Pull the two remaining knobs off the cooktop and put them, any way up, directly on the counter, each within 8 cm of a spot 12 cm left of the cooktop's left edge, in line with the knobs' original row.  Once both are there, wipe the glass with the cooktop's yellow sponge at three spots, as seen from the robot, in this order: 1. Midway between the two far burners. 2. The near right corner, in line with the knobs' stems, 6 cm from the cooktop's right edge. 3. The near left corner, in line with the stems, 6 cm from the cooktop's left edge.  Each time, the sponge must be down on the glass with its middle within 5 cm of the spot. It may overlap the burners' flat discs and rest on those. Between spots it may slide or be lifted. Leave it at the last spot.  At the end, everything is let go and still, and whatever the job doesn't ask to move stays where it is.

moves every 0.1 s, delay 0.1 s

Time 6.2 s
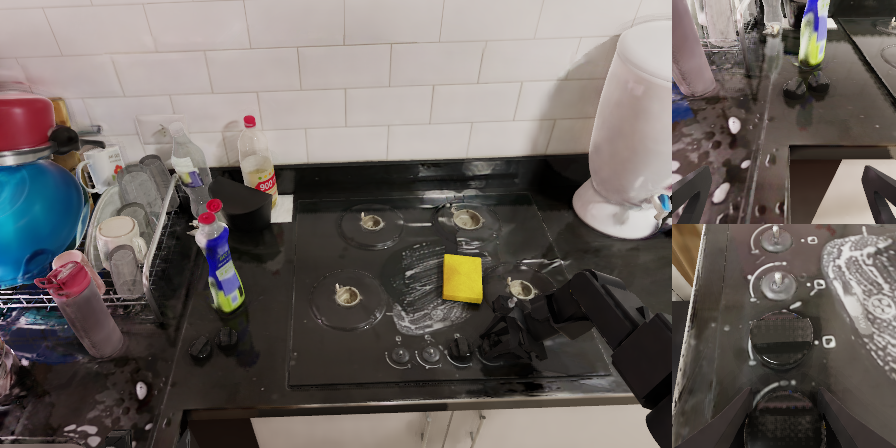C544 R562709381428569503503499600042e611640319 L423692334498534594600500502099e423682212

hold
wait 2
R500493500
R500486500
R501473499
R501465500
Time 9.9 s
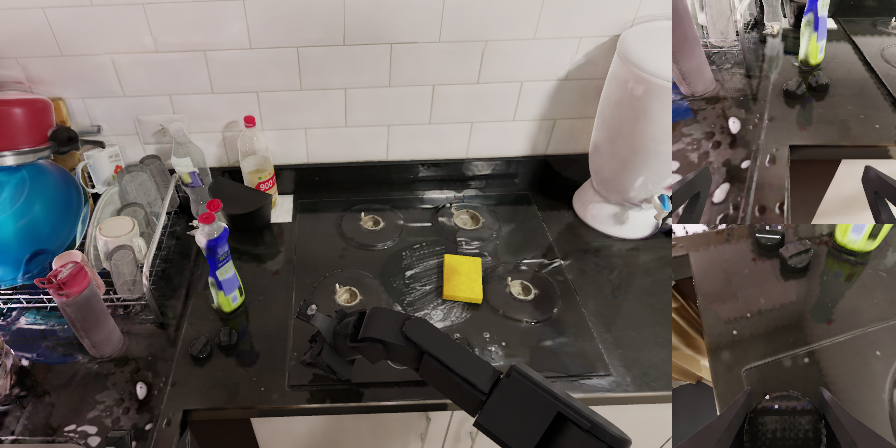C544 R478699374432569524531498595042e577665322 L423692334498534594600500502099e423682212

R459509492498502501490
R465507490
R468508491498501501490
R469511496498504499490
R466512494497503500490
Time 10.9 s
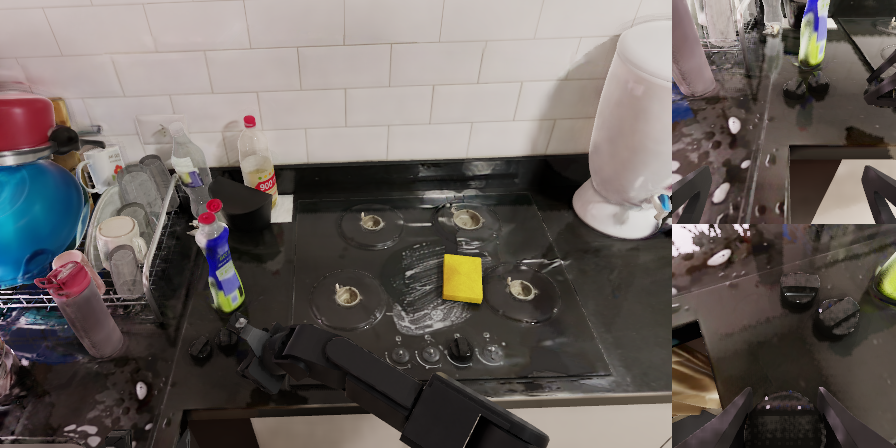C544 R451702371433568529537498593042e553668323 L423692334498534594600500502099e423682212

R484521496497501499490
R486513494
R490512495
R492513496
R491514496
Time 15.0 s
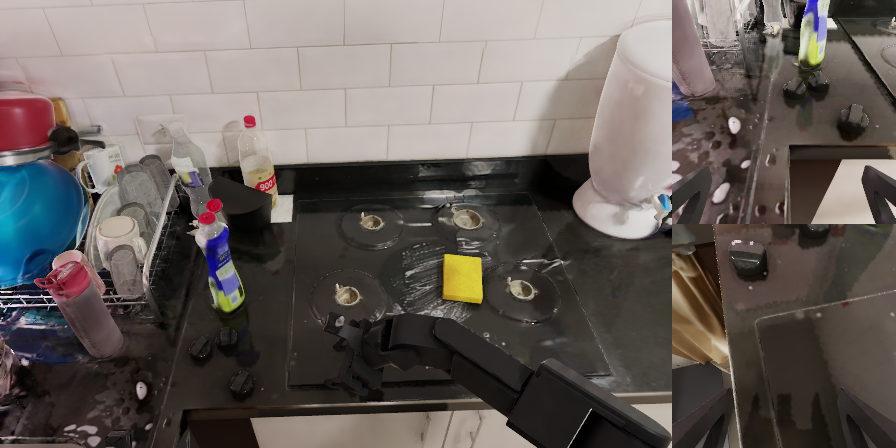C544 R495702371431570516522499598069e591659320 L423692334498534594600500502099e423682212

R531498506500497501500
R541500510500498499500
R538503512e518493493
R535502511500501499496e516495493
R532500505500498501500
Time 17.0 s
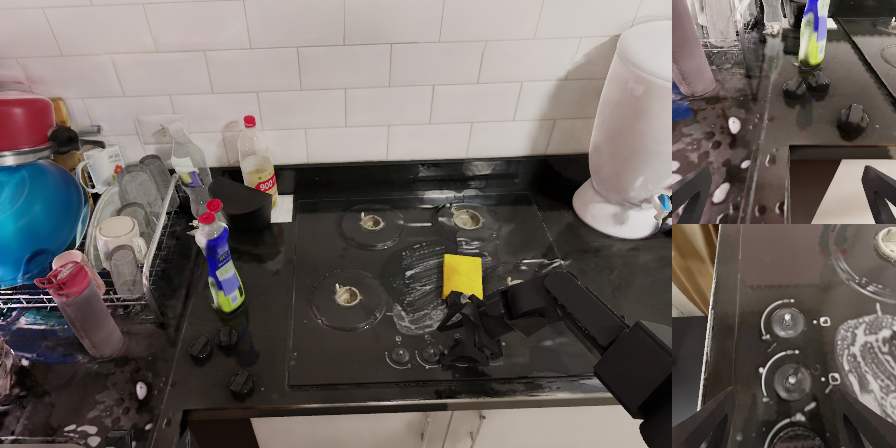C544 R542702379428569502503500600065e609643319 L423692334498534594600500502099e423682212

R513499504
R512499503501500500500
R513499502
R514499504
R514499503
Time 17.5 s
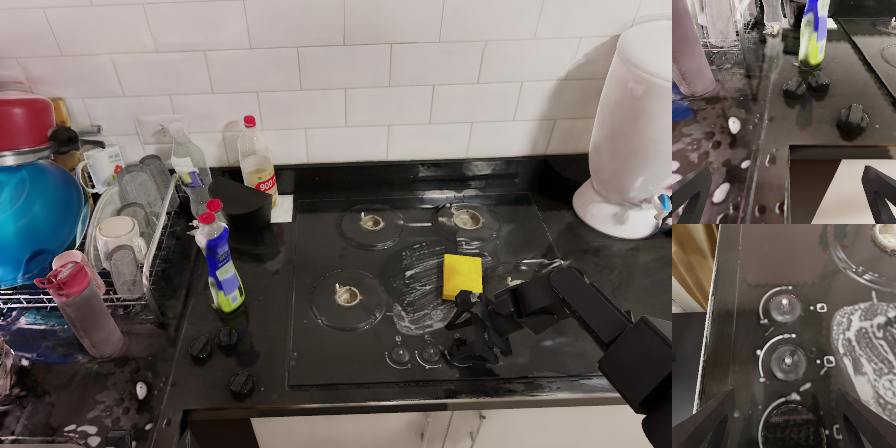C544 R545702380427569501501499600065e610641320 L423692334498534594600500502099e423682212

R512499503e504491501
R509499501e504492501
R508500500
R505500499
R504501499
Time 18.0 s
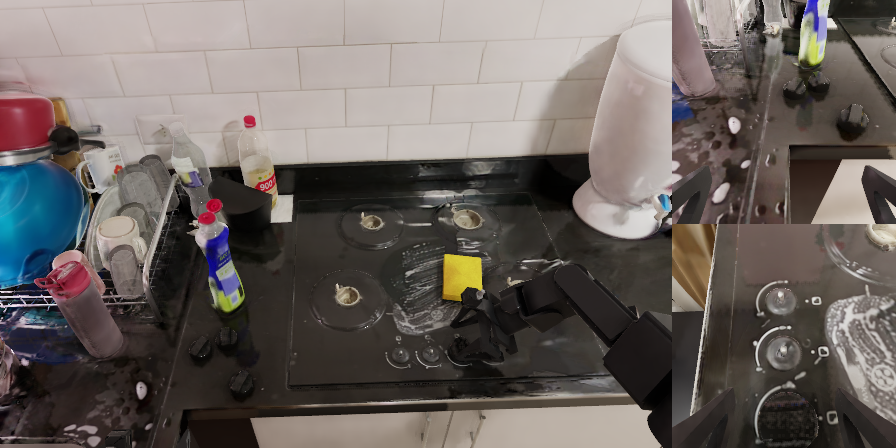C544 R547702381428569502502499600065e610639320 L423692334498534594600500502099e423682212

R504500499
R504501499
R503500499
hold
hold
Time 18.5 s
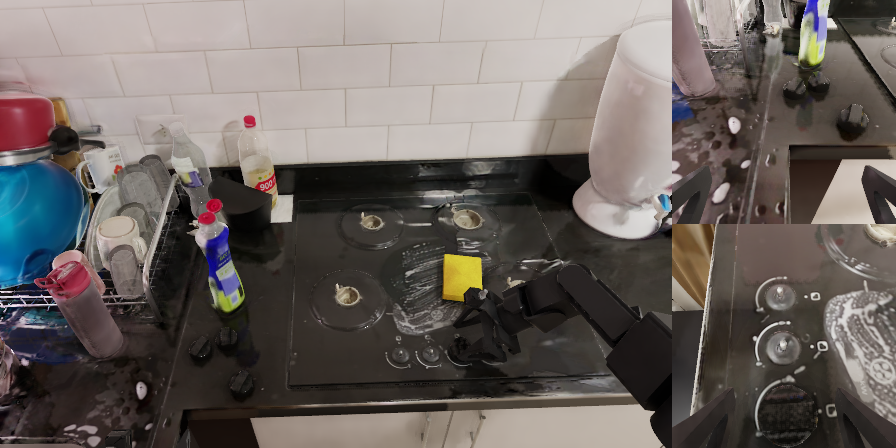C544 R549702381428569503503499600065e611639320 L423692334498534594600500502099e423682212

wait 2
R499506499
R498511499
R497510498
R498511497
R497513497
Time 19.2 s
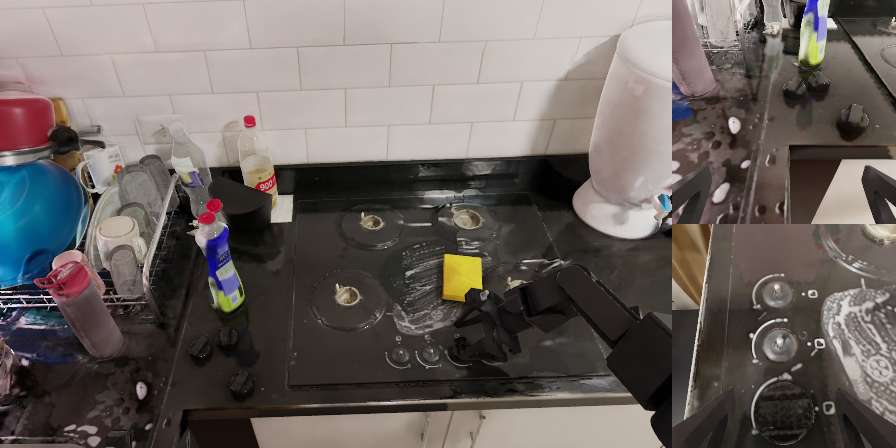C544 R549703381428569504503497600065e611639320 L423692334498534594600500502099e423682212

R497516496
R496515496e494502505
R496515495e494501505
R498515496
R497509500
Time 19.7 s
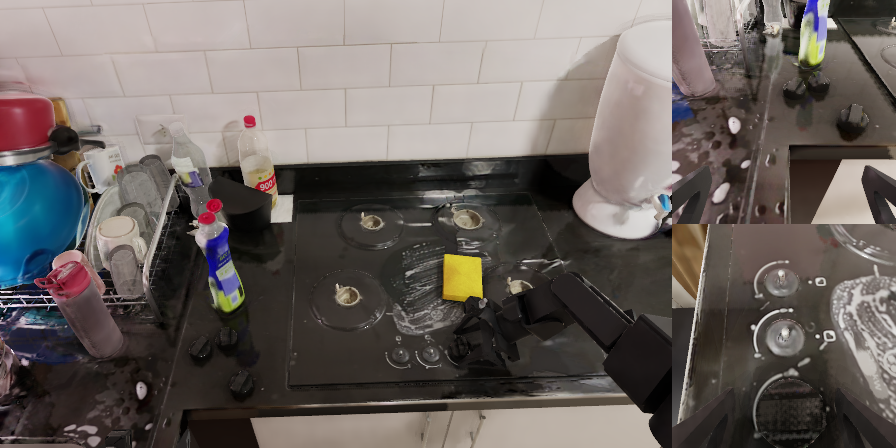C544 R549708380428569503503499600065e610639320 L423692334498534594600500502099e423682212

R496506500499499500492
R496504499499499500492
R496503500
R496501501
R496501501
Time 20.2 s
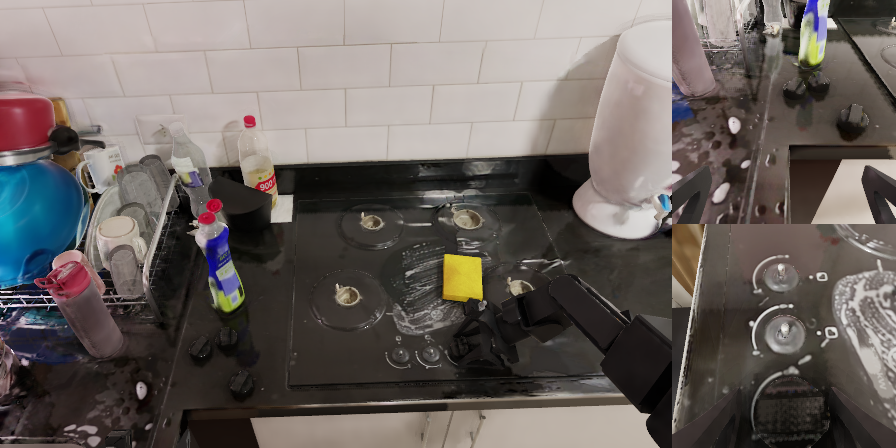C544 R549709380428569503503499600056e609640321 L423692334498534594600500502099e423682212

R497501501
R498500501500500500460
R500500500500500500460
R500500498499500500460
R500501498499500500460
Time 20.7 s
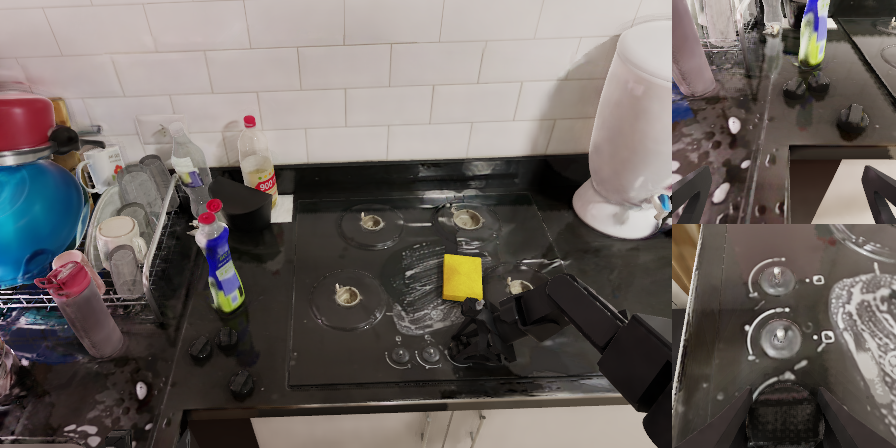C544 R548709381428569503503499600042e608640321 L423692334498534594600500502099e423682212

R500501498499499500460
R500501498499500500460
R500501498
hold
hold
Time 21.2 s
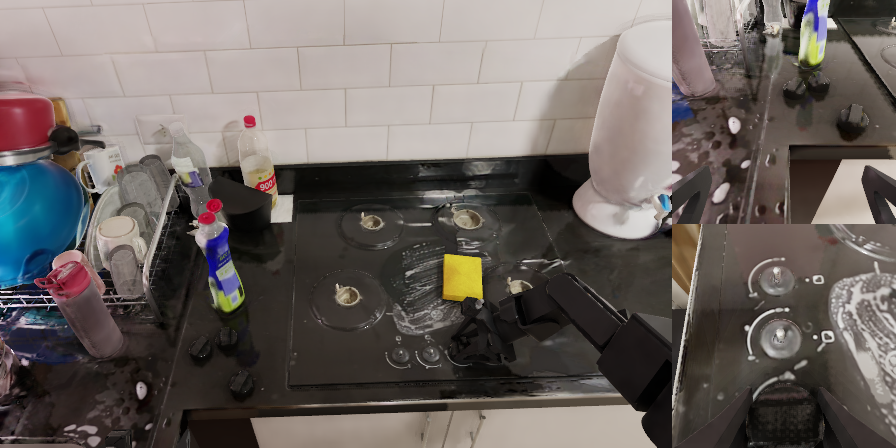C544 R548709381428569503503499600042e608640321 L423692334498534594600500502099e423682212

hold
R500493499
R499485499
R498476499
R499471499
R487473503503500500490
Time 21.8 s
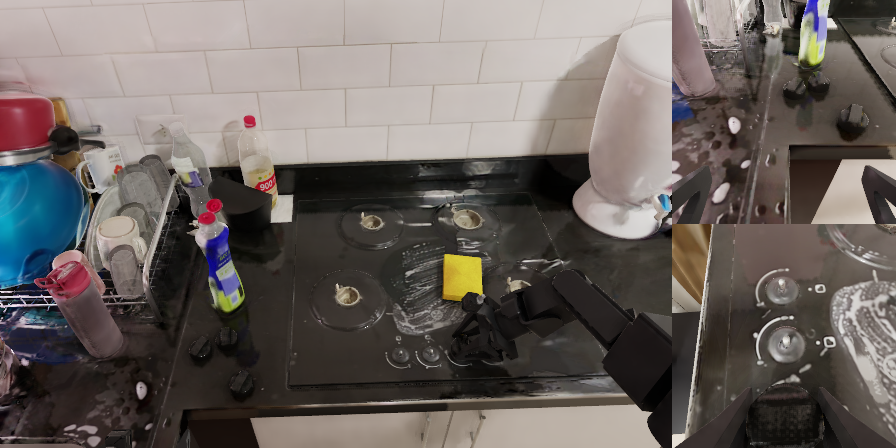C544 R548704378428569500503503600042e610639321 L423692334498534594600500502099e423682212

R476473509504503500490
R464479508504503501490
R460488506503503501490
R466494503
R462498499501500502490
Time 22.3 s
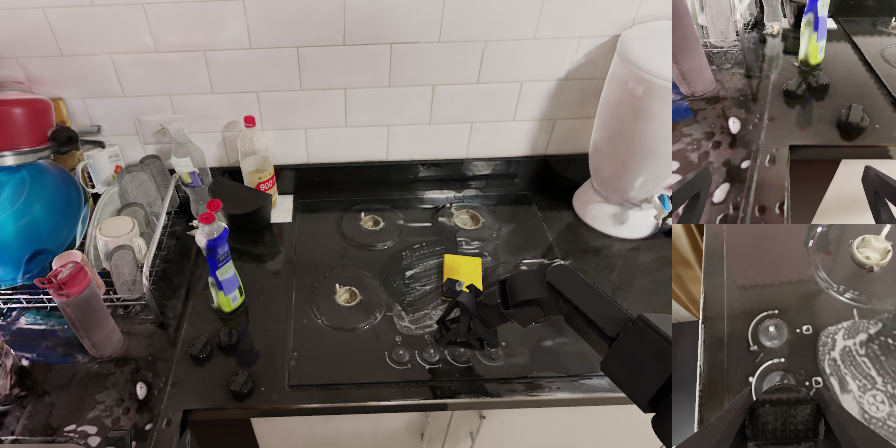C544 R536697382429570507509499600042e609640321 L423692334498534594600500502099e423682212

R461502501500503501490
R458505498500503501490
R454505496500502502490
R455504496499502502490
R456503498499503501490
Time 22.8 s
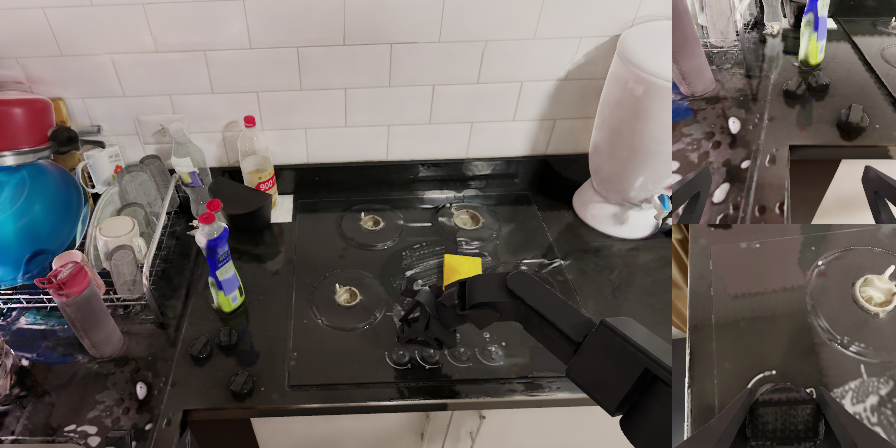C544 R519698384430570513517499599042e602644324 L423692334498534594600500502099e423682212

R469502497
R468502495500501502490
R467504499500504501490
R459505498499504501490
R464501495e479516502
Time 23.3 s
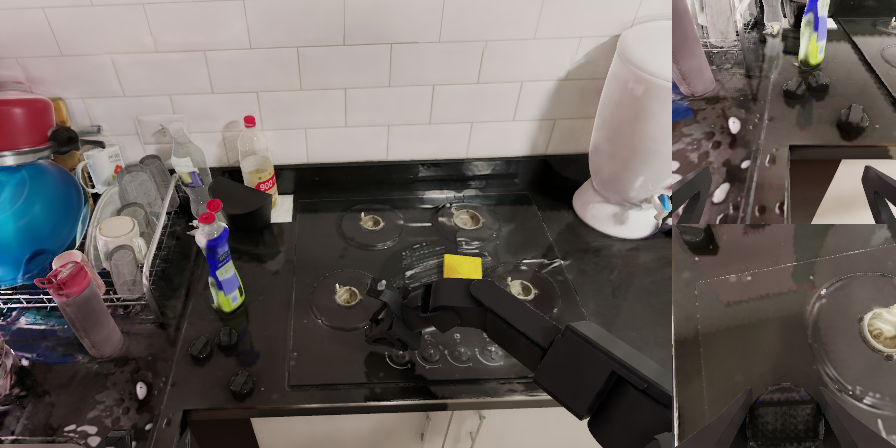C544 R504699385431570517523499597042e593649326 L423692334498534594600500502099e423682212

R467501496500501502490e479515501
R468503502500505501490
R463504502500505500490
R468501499
R470504499499503501490
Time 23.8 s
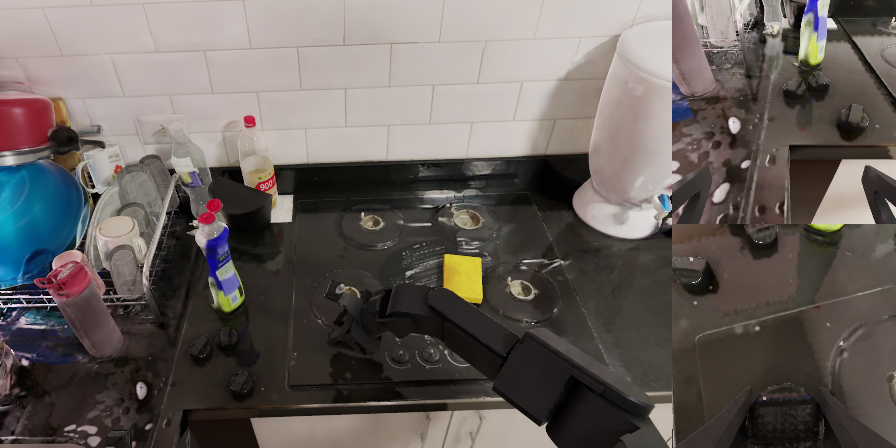C544 R486699383430568519525499597042e582654328 L423692334498534594600500502099e423682212

R473509504499506500490
R468511503498506500490
R472507499498503500490
R473507500499503500490
R474510505499505499490
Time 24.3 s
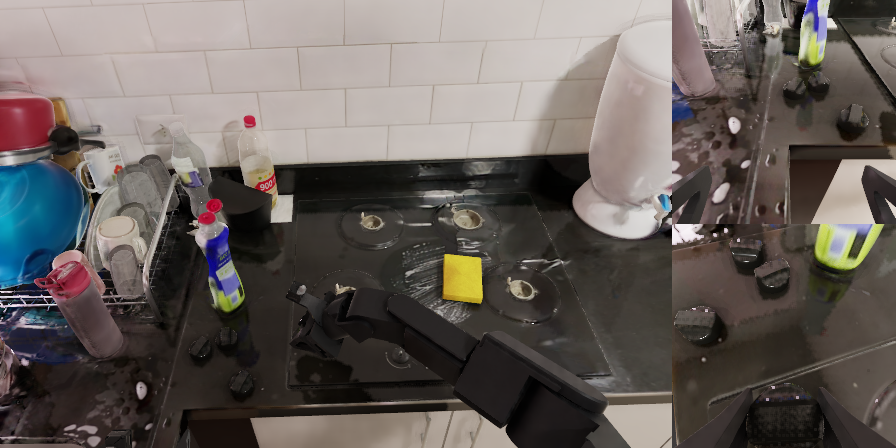C544 R473699384431568523531499595042e569657330 L423692334498534594600500502099e423682212

R475511505498506499490
R465510501499504500490e465507500
R467511501500504500490
R478512501498505500490
R487516501498503499490
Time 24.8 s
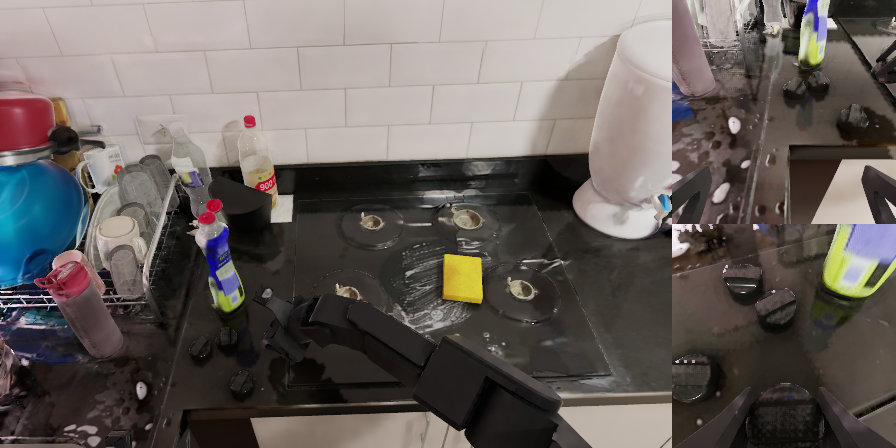C544 R458702384432568527536499593042e556658331 L423692334498534594600500502099e423682212

R490518503498503499490
R493521505498503498490
R493512501
R496510501
R498510503
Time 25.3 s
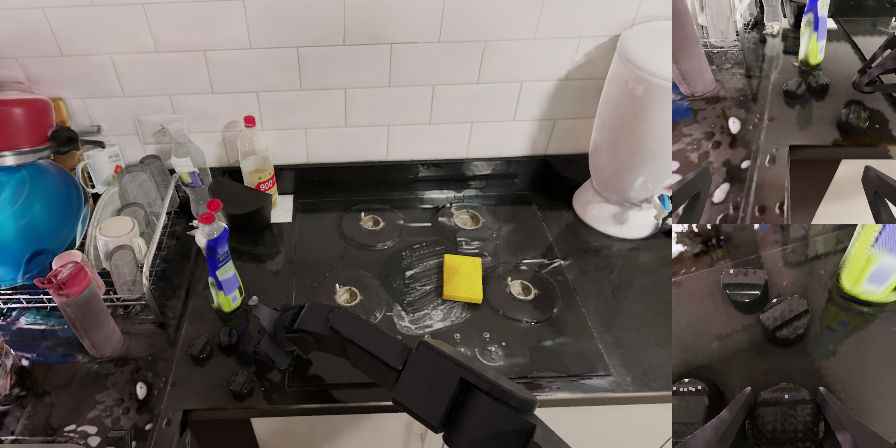C544 R454707385432568527537500593042e550658331 L423692334498534594600500502099e423682212

R498513503
R496510502
R498510502
R500510503
R501511503
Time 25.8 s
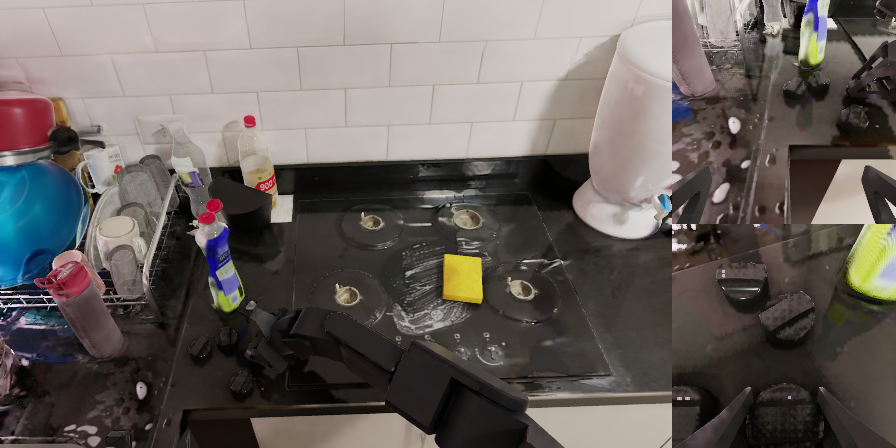C544 R452711385432569527537500593042e547658330 L423692334498534594600500502099e423682212

R501508502
R501505502500502499525
R500502502500502499525e499496503
R500502501500501499523e499496503
R501501502501500499505
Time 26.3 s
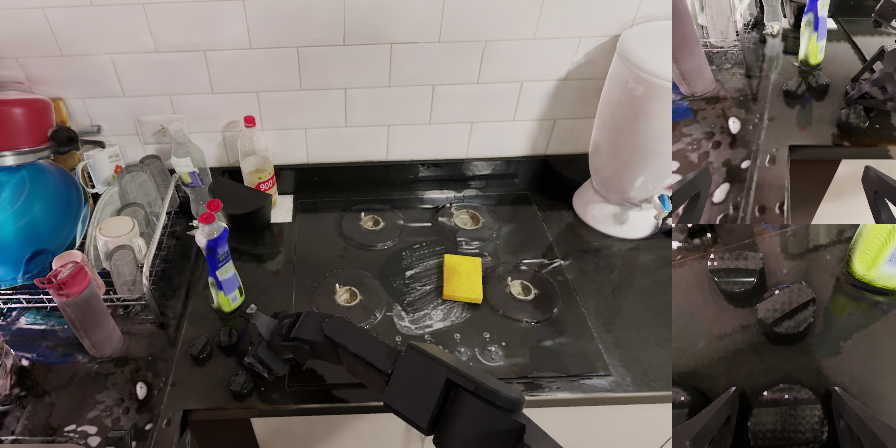C544 R452714384433569527538502592065e546658330 L423692334498534594600500502099e423682212

R503499505
R502499505
R502499504
R502499503
R501499503
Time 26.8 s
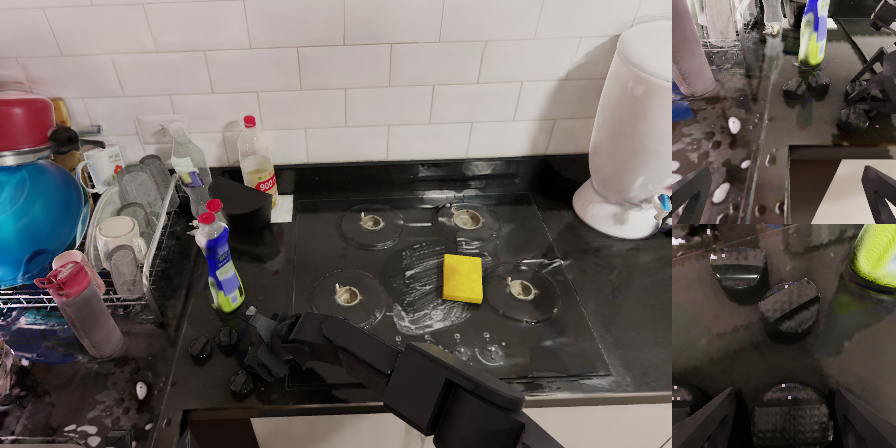C544 R452714385433569527538500592065e546657331 L423692334498534594600500502099e423682212

R500499502
R501499501
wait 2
R497499498
R499499499
hold
R503492498
R506485495
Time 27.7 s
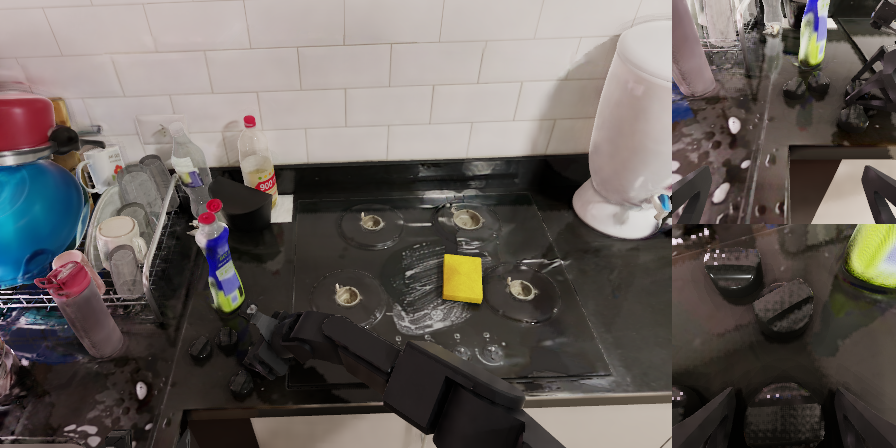C544 R453713385434570528539500592065e548658331 L423692334498534594600500502099e423682212

R513475492501502502500
R521472490501504502500
R524478485502508504505
R523488482503512505505
R526496482503512504506
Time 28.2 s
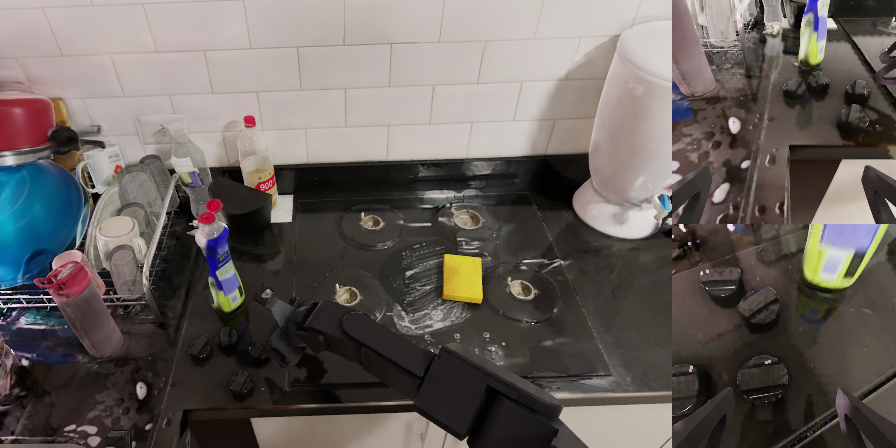C544 R464702385438567540552496585068e561661328 L423692334498534594600500502099e423682212

R531497487503511504500
R531497494503509503500
R534500497502510502505
R535502497502512502505
R532504496502511503500
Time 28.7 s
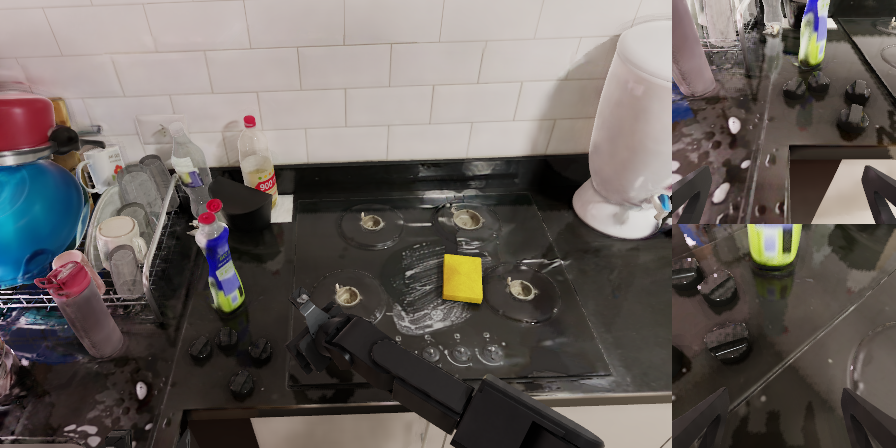C544 R480699386446562556568494573075e573669319 L423692334498534594600500502099e423682212

R533505496502511502505
R535504498502512502500
R532502497502511503500
R534504497502512502500e513515475
R535504497503513502500
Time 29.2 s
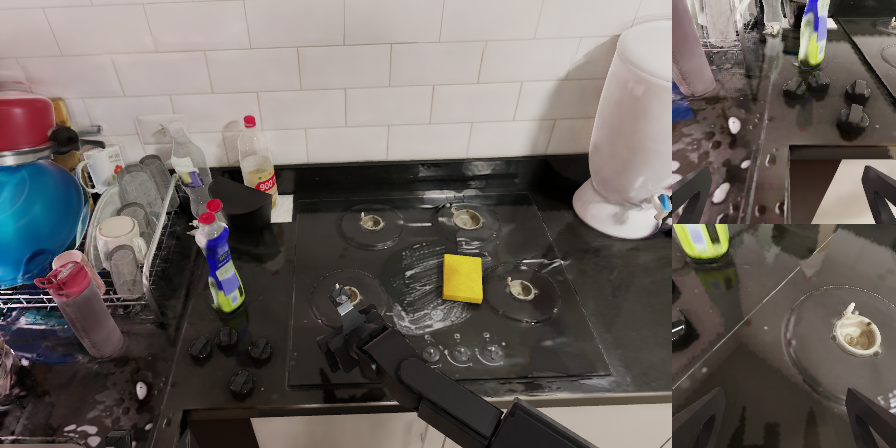C544 R496699388457557570582492556079e581673312 L423692334498534594600500502099e423682212

R532505496502511503500
R534506497502511502508
R539503500502514502508
R534504498502512502505
R534505497502511501505
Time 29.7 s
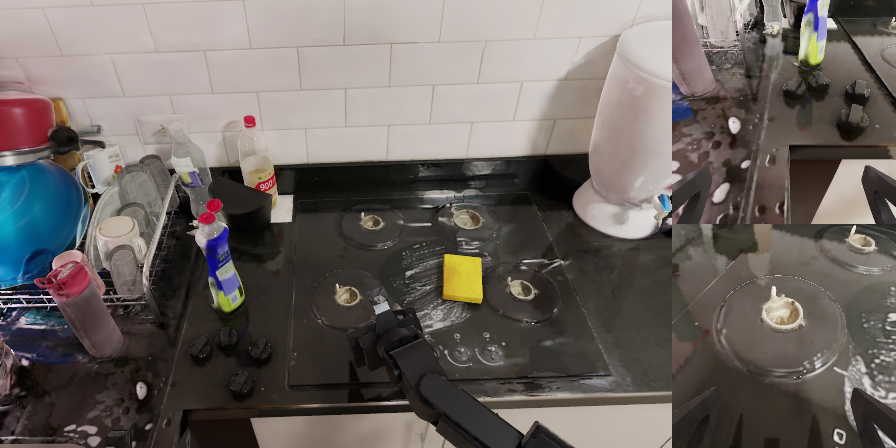C544 R513699390472552581593494537086e585677304 L423692334498534594600500502099e423682212

R537505498502513501500
R535504498502512502500
R535505498502512502500
R537505498503513502500e504510479
R536506498502511501500e503509480
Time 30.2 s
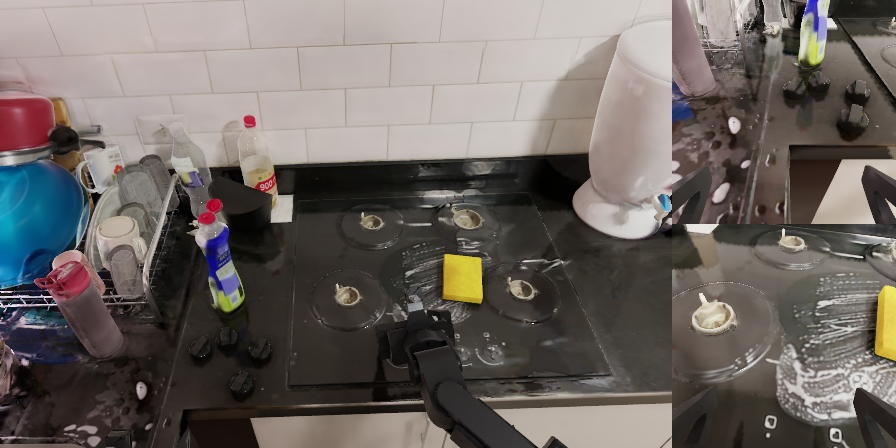C544 R529698393489546588599495515089e588680299 L423692334498534594600500502099e423682212

R536508499501512502508
R538507502502513501508
R538508503502513501500
R537515506501514501500
R534519507500515501500
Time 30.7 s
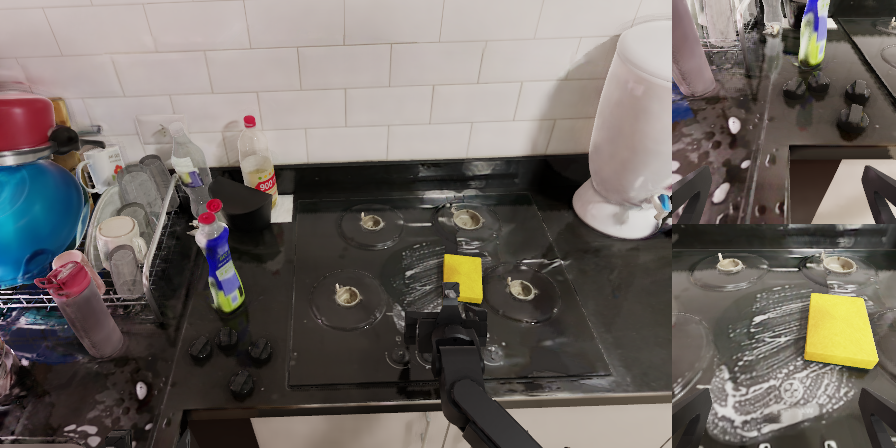C544 R546696397506539592600499494096e589682295 L423692334498534594600500502099e423682212

R526520506499513501500
R515517508498506501500
R512513510498502500500
R515510511
R513505512
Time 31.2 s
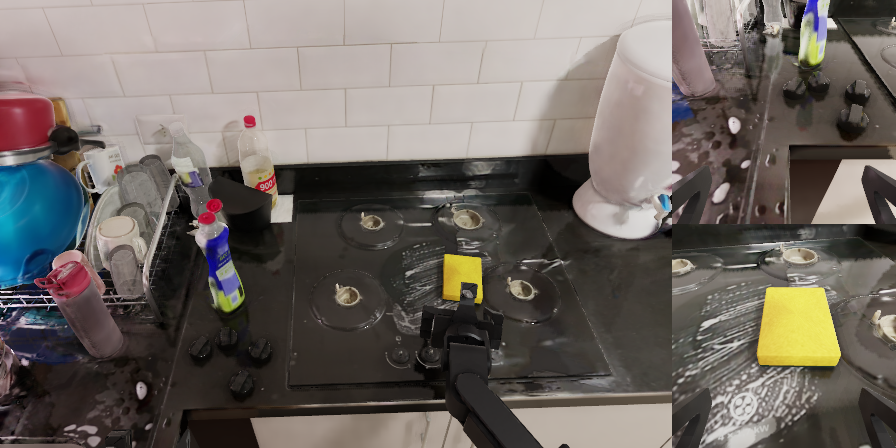C544 R554702401514540591599500484096e587682295 L423692334498534594600500502099e423682212

R511504510
R509504506
R508504505
R507505506
R507505508
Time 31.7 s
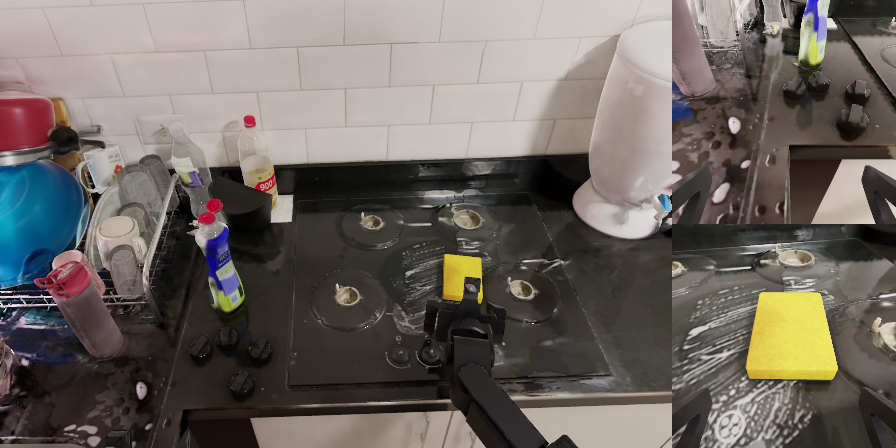C544 R556702405515540591599500484096e587681297 L423692334498534594600500502099e423682212

R507505508
R504503506
R503503503
R501502501
R501502501
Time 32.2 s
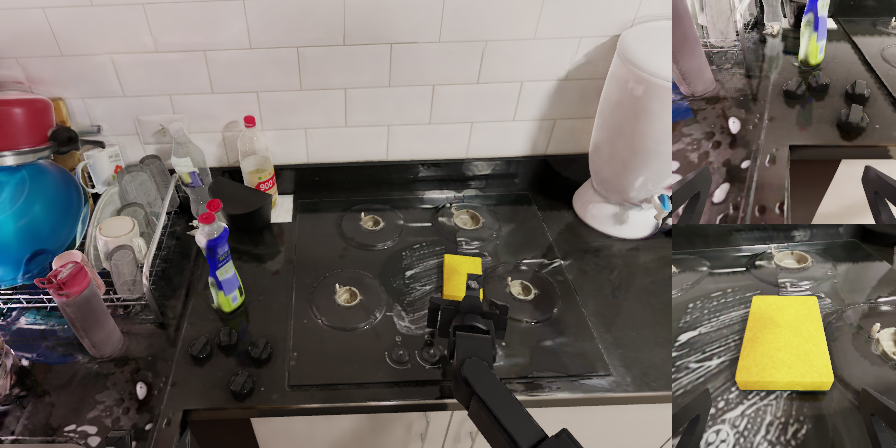C544 R557703407516540590599499483096e586681298 L423692334498534594600500502099e423682212

R501502501
R501502501
R501502501
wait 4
R500503503
R501506507
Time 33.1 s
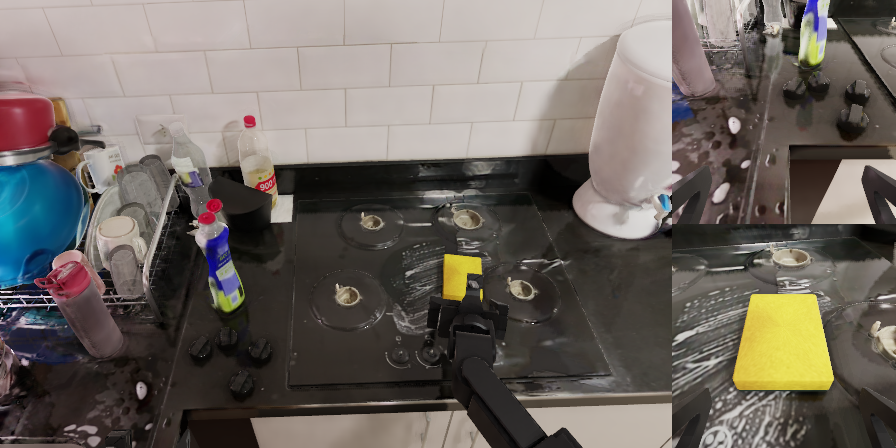C544 R557704407516540590599500483096e586681299 L423692334498534594600500502099e423682212

R501505505
R502505504
R502505505
R502507506
R501504504
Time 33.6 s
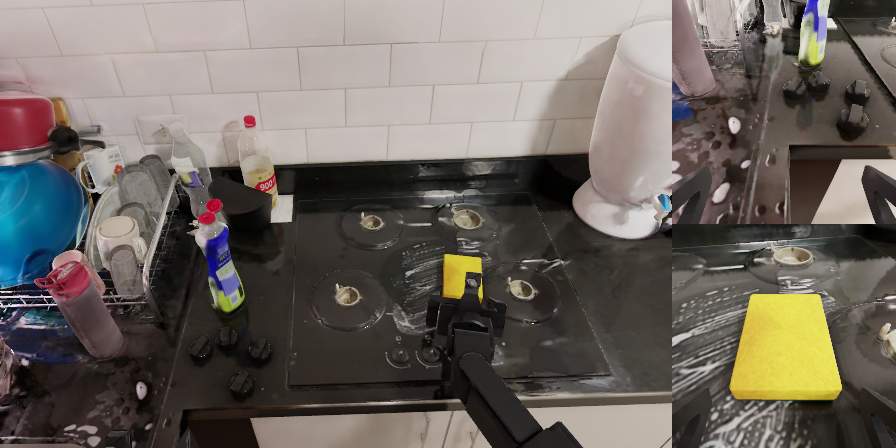C544 R558706410516540590599500483096e584680300 L423692334498534594600500502099e423682212

R501504503
R501505504
R501505505
R501504503
R501502501
